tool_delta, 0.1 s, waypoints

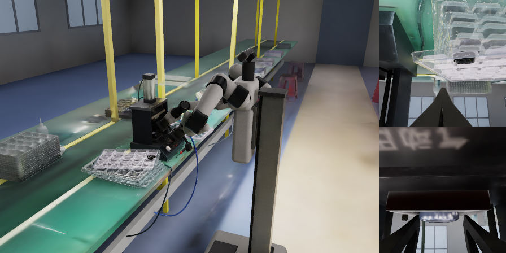R -215 747 1943, -65 70 28, -40 -1 -92, 48. L -126 715 1684, -68 71 20, -29 0 -96, 0. Camera 867, 0 34 94, 100 0 0

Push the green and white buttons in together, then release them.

R500498495500500499499 L501499500500501500500
